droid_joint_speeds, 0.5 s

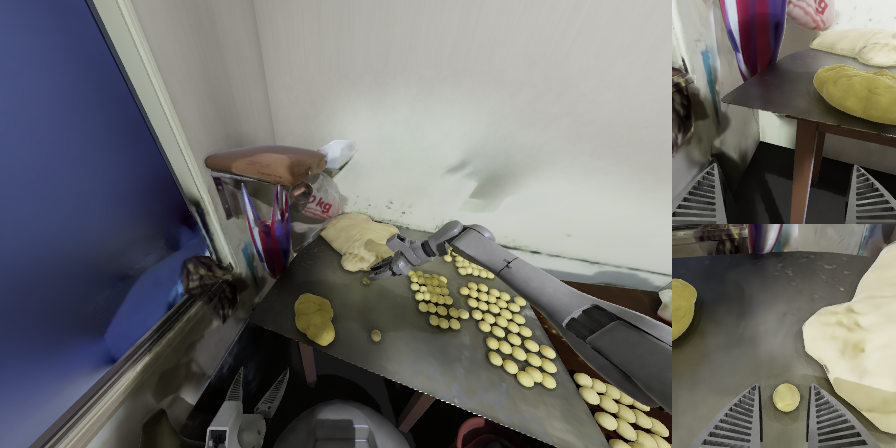R joints -21 -48 -33 -94 15 -38 58, 585 -125 68, 26 61 -75, 92 -40 0, 45. L joints 120 0 -1 -120 -1 -16 -2, 274 228 -1, 91 -2 -42, -1 -100 1, 119. Base. Camera 52 26 647, 84 0 -54, 0 -100 0

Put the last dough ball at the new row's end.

[0.02, 0.08, -0.06, 0.12, -0.05, 0.08, -0.03, 0.62, 0.00, 0.00, 0.00, 0.00, 0.00, 0.00, 0.00, 0.01, 0.000, 0.000, 0.000]
